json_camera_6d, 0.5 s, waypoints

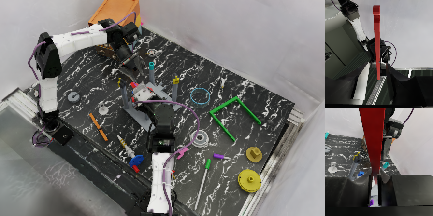R -67 -68 949, -51 -77 38, 79 -60 -15, 10. L -87 -113 1016, 57 82 -11, 80 -58 -14, 34. Camera 1105, 1 -53 -85
{"right": {"position": [-0.067, -0.068, 0.949], "rotation": [-0.342, -0.228, -0.912, 0.789, -0.596, -0.147], "gripper": 0.010}, "left": {"position": [-0.087, -0.113, 1.016], "rotation": [0.178, 0.012, 0.984, 0.805, -0.577, -0.138], "gripper": 0.034}}

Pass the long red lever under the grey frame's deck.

{"right": {"position": [-0.067, -0.068, 0.949], "rotation": [-0.342, -0.228, -0.912, 0.789, -0.596, -0.147], "gripper": 0.000}, "left": {"position": [-0.068, -0.088, 1.017], "rotation": [0.180, 0.003, 0.984, 0.804, -0.577, -0.145], "gripper": 0.034}}
